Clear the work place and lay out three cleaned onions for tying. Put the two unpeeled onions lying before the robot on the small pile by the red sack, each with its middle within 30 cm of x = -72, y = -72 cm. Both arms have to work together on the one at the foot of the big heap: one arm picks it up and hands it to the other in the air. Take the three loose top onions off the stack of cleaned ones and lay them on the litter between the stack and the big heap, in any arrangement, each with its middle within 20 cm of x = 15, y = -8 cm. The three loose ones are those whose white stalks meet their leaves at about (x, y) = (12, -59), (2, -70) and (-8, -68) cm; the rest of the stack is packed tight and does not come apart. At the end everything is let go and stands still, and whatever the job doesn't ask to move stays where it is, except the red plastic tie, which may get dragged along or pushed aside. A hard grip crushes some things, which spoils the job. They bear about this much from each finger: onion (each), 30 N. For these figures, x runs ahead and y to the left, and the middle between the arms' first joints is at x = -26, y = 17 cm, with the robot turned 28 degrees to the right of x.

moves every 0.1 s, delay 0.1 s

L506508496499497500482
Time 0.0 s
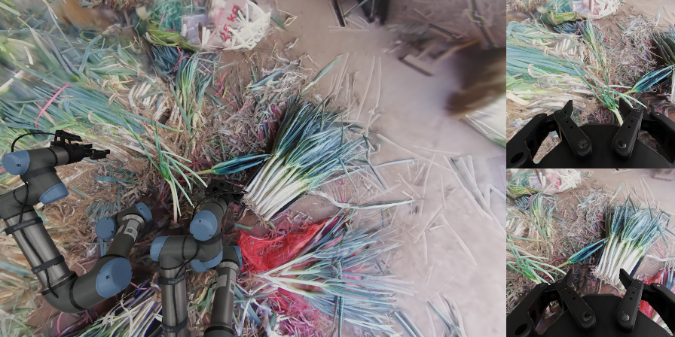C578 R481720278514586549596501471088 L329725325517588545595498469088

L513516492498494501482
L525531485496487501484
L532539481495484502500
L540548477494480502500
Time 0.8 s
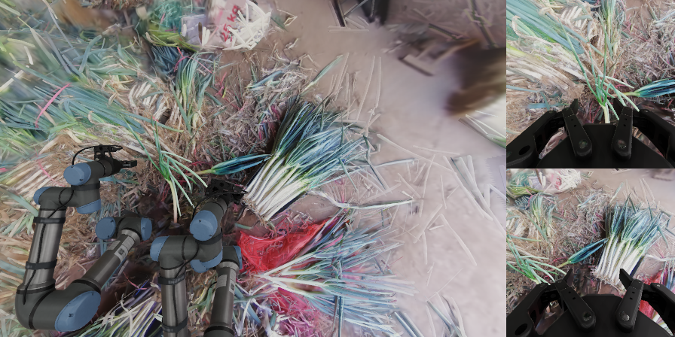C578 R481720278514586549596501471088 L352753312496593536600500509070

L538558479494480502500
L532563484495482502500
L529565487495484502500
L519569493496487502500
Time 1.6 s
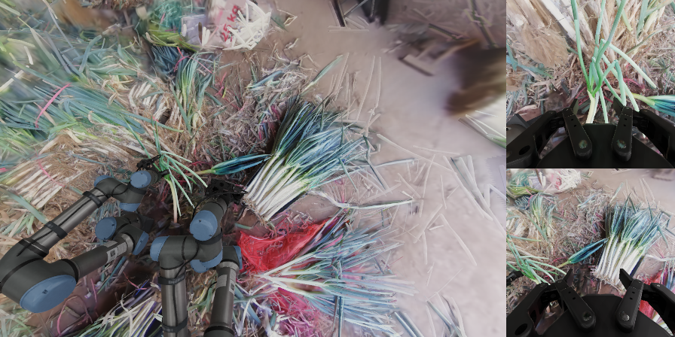C578 R481720278514586549596501471088 L367800306483596523591507541070

L495534507
L497515504
L499507502
hold
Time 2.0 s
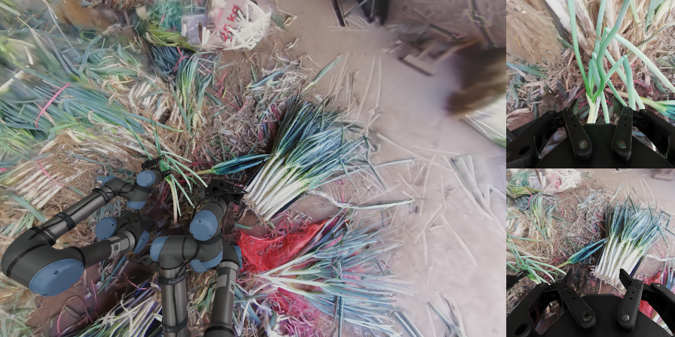C578 R481720278514586549596501471088 L366808307483596523591506542070

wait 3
L498508503
L497517505
L494529507
L494534507
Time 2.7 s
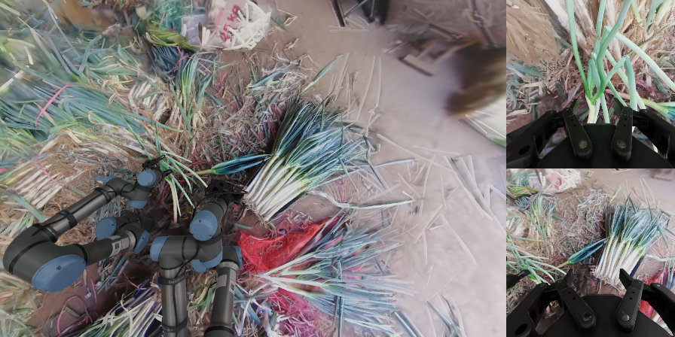C578 R481720278514586549596501471088 L365813309483596523591506542070

L493536507
L493535507
L494526506
L496520504
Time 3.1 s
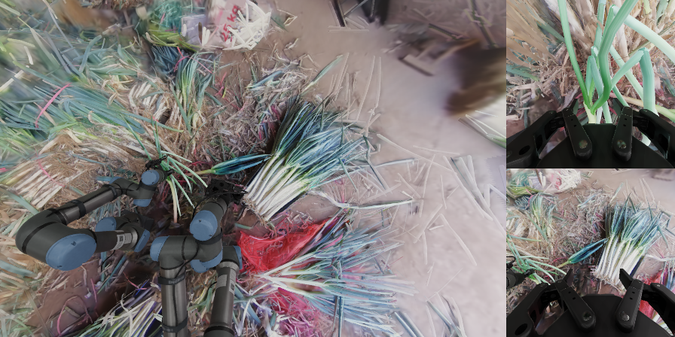C578 R481720278514586549596501471088 L363825312483596523591506542070

L498513502
L497512502
L498507501
L499503500
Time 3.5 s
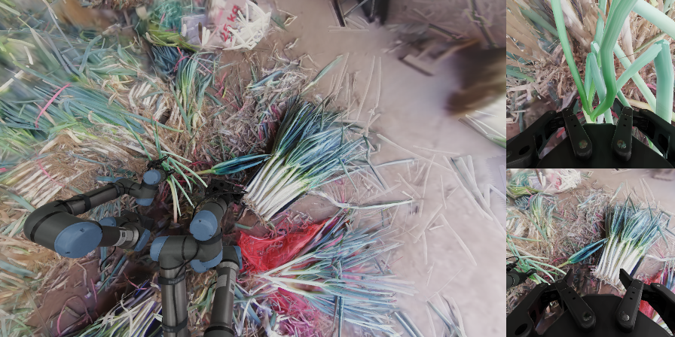C578 R481720278514586549596501471088 L362829313483596523591506542070

hold
hold
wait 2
L499501500500500500478
L499502500500500500478
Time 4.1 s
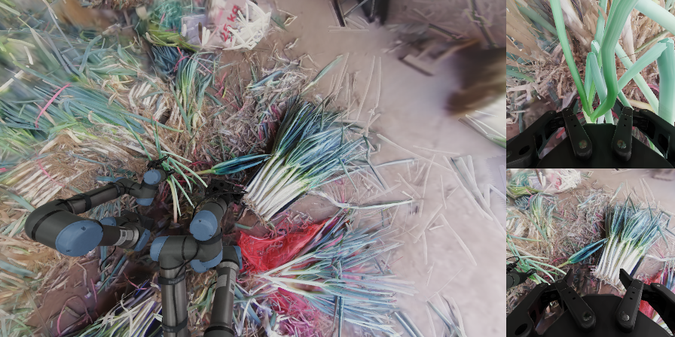C578 R481720278514586549596501471088 L362829313483596523591506542069

R493503505502502503460 L499502500500500500479
R487505509504505506460 L499501500500499500495
R475510518508509512460
R469512523511512516471
